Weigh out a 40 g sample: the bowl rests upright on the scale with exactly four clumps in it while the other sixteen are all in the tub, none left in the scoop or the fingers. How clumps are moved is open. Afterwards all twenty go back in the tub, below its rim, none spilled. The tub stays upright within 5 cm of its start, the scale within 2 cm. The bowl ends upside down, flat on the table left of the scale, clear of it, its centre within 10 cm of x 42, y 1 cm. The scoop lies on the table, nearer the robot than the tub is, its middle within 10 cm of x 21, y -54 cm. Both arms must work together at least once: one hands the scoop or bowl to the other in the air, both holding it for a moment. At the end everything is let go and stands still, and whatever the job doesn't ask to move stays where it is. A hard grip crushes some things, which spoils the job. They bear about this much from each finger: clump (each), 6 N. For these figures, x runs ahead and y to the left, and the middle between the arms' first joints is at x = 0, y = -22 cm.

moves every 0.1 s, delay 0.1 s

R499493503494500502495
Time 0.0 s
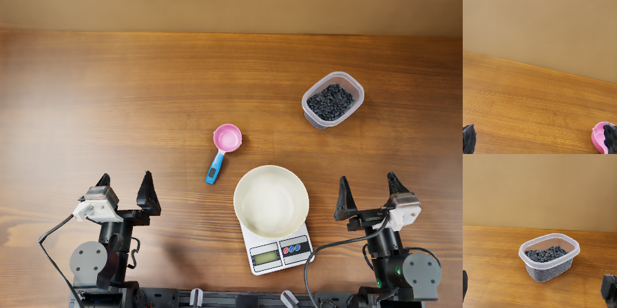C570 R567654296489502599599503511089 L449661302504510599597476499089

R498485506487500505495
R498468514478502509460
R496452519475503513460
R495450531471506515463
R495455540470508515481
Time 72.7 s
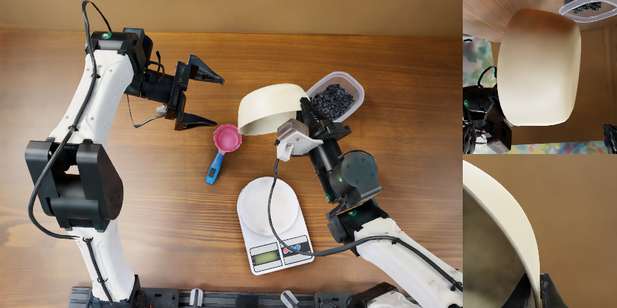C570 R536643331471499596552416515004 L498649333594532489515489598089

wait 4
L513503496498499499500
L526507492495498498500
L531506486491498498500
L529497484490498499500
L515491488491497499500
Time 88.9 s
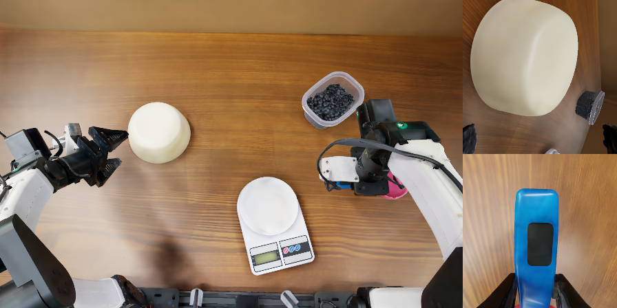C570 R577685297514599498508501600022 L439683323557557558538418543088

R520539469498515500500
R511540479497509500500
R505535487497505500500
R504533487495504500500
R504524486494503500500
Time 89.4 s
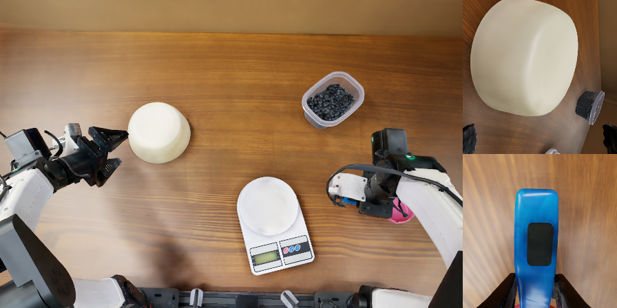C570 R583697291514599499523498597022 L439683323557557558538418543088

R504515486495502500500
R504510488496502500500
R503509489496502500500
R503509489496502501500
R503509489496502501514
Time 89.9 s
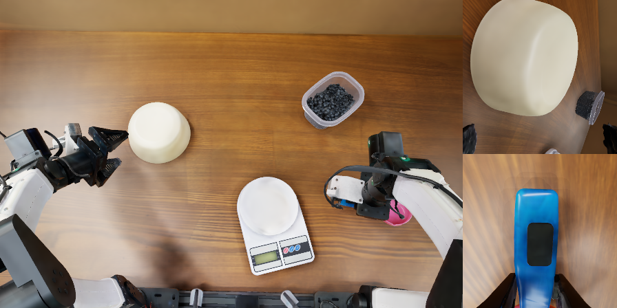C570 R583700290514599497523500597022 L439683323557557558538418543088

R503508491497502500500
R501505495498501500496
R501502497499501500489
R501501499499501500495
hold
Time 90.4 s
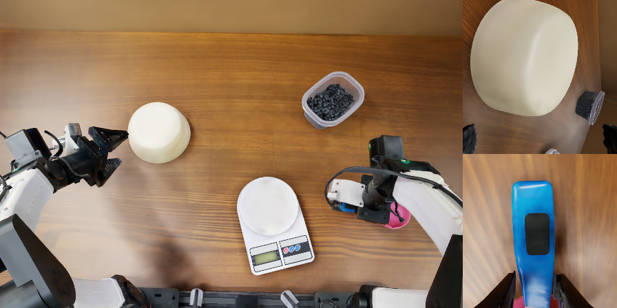C570 R584702288514599494525502597024 L439683323557557558538418543088

hold
hold
R500499500500500500510
R500499500500500500510
R500499500500500500505
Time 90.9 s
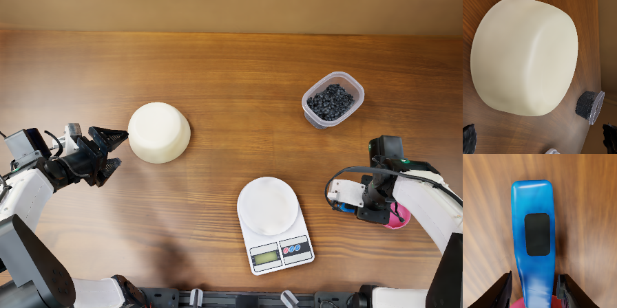C570 R584702287514599494525503597031 L439683323557557558538418543088

hold
hold
hold
R500499501501500500512
R500499501501500500512
R500499501501500500506
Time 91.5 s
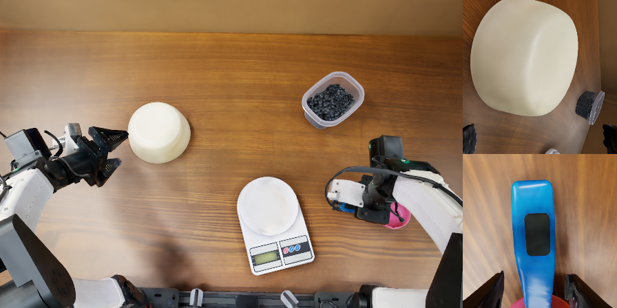C570 R584702287514599494525503597042 L439683323557557558538418543088

hold
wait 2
R498488500
R497477501
R496462506
R495452515505499500500
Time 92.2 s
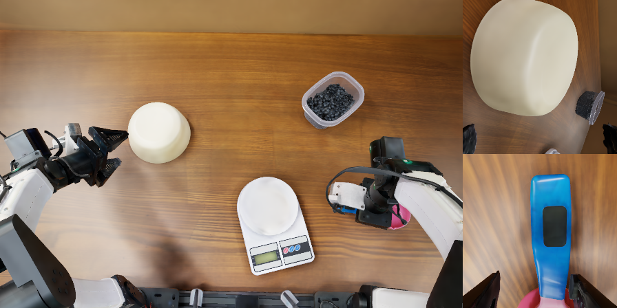C570 R583698284513599490526507596045 L439683323557557558538418543088

R495457516506499500500
R494466515506499500500
R494480511504498500500
R495488510503498500500
R496493508503498500500
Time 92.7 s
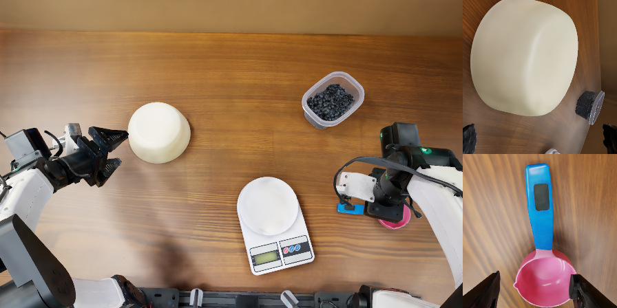C570 R583686286514599492527504596045 L439683323557557558538418543088

R496493508503498500500
R496494508503498500500
R496494508503498500500
R496495507
R498496504
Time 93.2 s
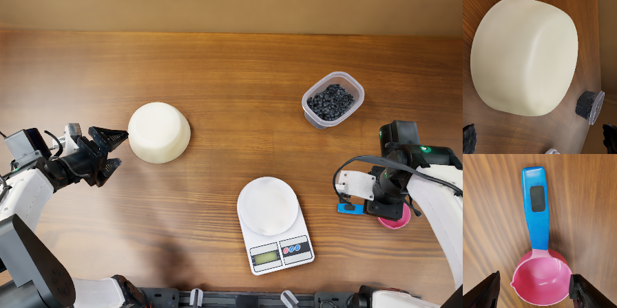C570 R583685288514599493526503596045 L439683323557557558538418543088

R499498502
hold
hold
hold
hold
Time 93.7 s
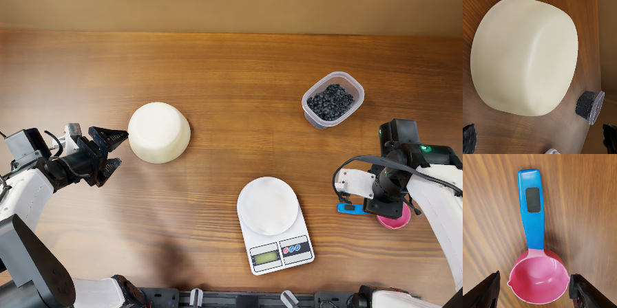C570 R582685288514599494526502597045 L439683323557557558538418543088

hold
hold
hold
hold
hold
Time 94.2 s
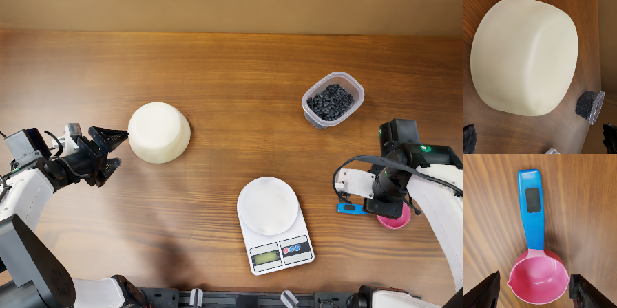C570 R582685288514599494526502597045 L439683323557557558538418543088

hold
hold
hold
hold
hold
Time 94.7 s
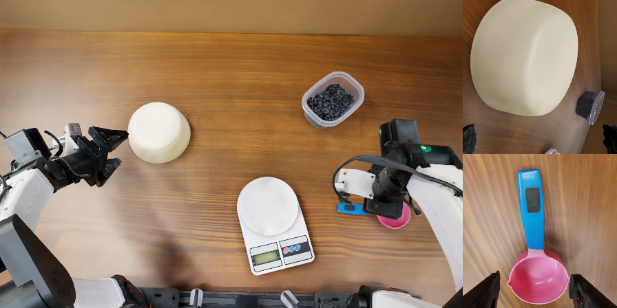C570 R582685288514599494526502597045 L439683323557557558538418543088

done
